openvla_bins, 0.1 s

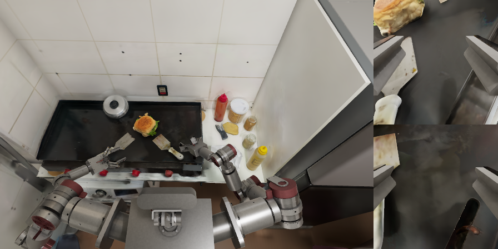R -2 102 1268, -40 -19 90, 87 -37 32, 75. L -389 174 1234, 59 -26 76, 52 85 -11, 59. Camera 1383, 1 -55 -84

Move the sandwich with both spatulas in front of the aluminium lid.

111 136 124 131 122 117 182 114 120 132 111 126 112 168
